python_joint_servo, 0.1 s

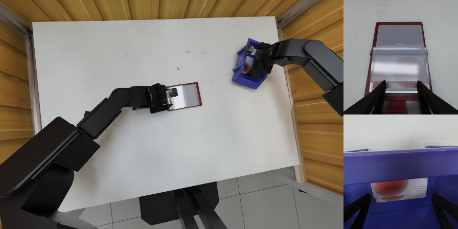R joints -64 41 84 -55 -49 41 50, 530 -336 27, 15 1 -99, 89 -43 13, 94. L joints 50 -35 -79 77 43 -40 -19, 412 63 20, 3 -72 -69, -100 -5 0, 48. Camera 320 148 612, 4 -15 -99, -12 -98 14
right.servo_j([-1.111, 0.721, 1.457, -0.960, -0.855, 0.720, 0.874])
right.gripper.move(0.094)
left.servo_j([0.872, -0.606, -1.377, 1.345, 0.757, -0.702, -0.329])
left.gripper.move(0.048)

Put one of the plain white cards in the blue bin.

left.servo_j([0.873, -0.606, -1.376, 1.341, 0.757, -0.700, -0.328])
left.gripper.move(0.047)
